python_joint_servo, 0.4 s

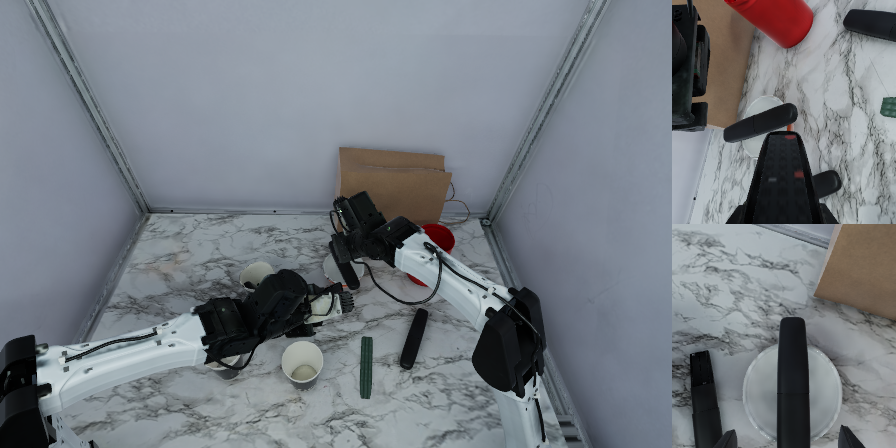R joints 38 123 116 -43 11 11, 465 -75 194, 61 24 -76, 38 -92 2, 49. L joints -58 100 79 -16 -14 38, 297 -14 214, 62 -54 -57, -76 -21 -62, 35. Camera -88 -29 853, 68 -2 -73, -1 -100 2
right.servo_j([0.668, 2.152, 2.021, -0.757, 0.186, 0.199])
right.gripper.move(0.049)
left.servo_j([-1.017, 1.749, 1.384, -0.278, -0.240, 0.660])
left.gripper.move(0.035)

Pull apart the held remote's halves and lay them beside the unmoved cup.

right.servo_j([0.667, 2.129, 2.120, -0.949, 0.201, 0.328])
right.gripper.move(0.050)
left.servo_j([-0.584, 1.741, 1.500, -0.383, 0.492, 0.563])
left.gripper.move(0.031)
